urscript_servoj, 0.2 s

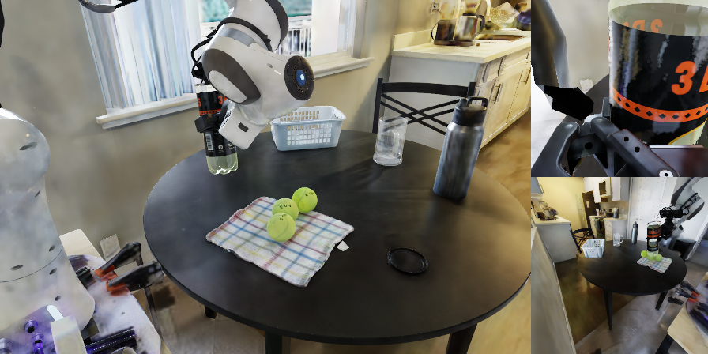R joints 15 -2 -32 -142 64 104 44, 444 93 240, 8 88 -47, 99 -12 -5, 76. Camera 13 -577 505, 59 67 -46, 74 -67 -3
servoj([0.2668, -0.0286, -0.5519, -2.4740, 1.1213, 1.8214, 0.7703])
rq_move(37)

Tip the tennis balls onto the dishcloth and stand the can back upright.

servoj([0.2741, 0.1959, -0.5190, -2.3731, 1.3264, 1.6799, 0.6188])
rq_move(153)
